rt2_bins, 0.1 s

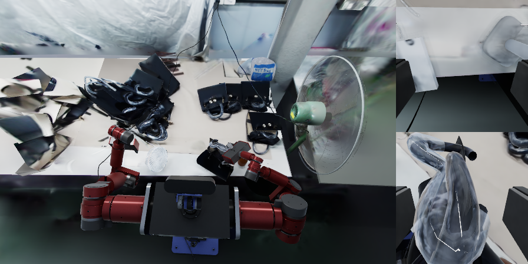R 413 -179 228, 50 49 -71, 70 -71 -1, 67. L 383 426 203, 2 -2 -100, -2 -100 2, 78. Camera -104 -33 1424, 46 2 -89, 5 -100 0

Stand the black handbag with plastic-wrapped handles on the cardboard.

0 128 128 128 128 128 128 167 128 128 128 128 128 128 3
